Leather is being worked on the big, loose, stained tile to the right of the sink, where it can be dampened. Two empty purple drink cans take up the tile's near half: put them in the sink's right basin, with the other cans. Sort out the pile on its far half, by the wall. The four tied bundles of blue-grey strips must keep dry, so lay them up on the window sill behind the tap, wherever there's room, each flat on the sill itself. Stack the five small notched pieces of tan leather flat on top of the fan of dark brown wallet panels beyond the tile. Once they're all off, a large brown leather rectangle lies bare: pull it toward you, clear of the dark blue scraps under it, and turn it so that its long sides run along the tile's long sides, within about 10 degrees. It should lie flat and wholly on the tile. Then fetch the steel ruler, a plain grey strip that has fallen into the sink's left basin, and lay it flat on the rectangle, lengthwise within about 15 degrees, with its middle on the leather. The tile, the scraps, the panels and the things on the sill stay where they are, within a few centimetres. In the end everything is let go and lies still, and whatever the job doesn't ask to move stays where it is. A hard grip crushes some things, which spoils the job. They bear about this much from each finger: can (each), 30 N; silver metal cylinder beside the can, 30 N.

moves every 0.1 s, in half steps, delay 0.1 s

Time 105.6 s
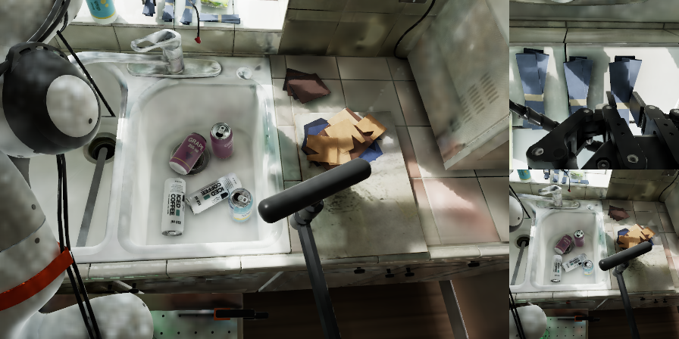C564 R448658437490598517401492490021e437593308

R496528501
R495524503
R495522503
R495522503
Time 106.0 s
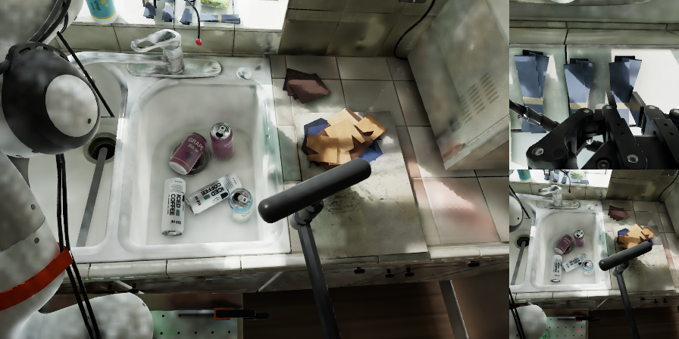C564 R448659437490598517401492490021e437594308

R495522503
R498520501
R499514502
R501508502
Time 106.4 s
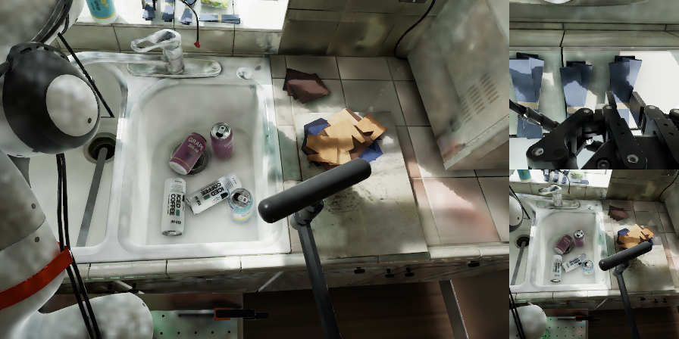C564 R447661437489598516401490490021e437594308

hold
hold
hold
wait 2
R502498501500500500540
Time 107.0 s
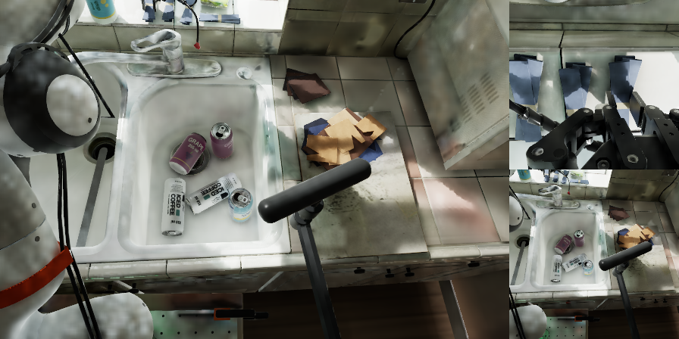C564 R447662437489598516401490490021e437595308

R501498502500500500540
R499486502500500500540
R499472502500500500540
R502454499498502499540
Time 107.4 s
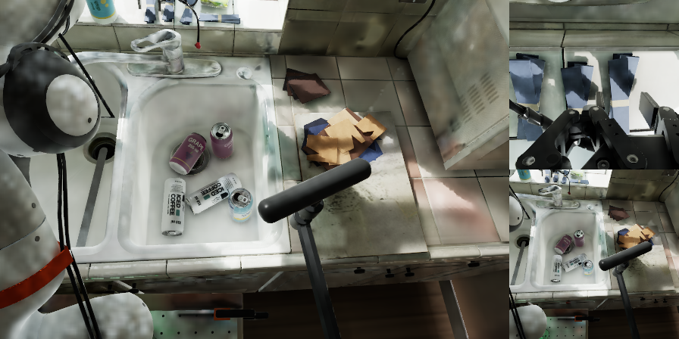C564 R448661438489598516401491490050e437595308

R506440491498504499528
R549450466493522502516
R590462442490538506500
R627476412486554506500
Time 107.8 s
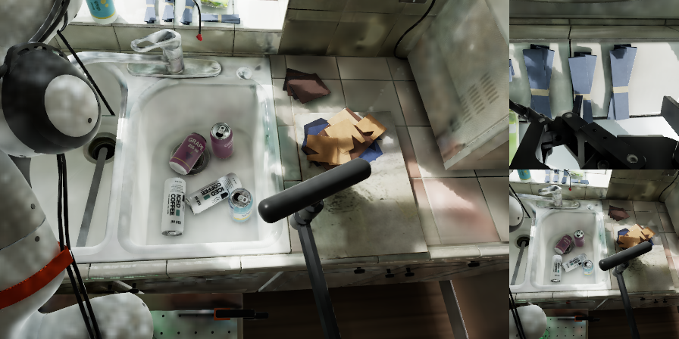C564 R451655438491598517401492494085e438593308

R645482392485562510500
R646490376484566512500
R640494368484568512500
R633502362485568510500
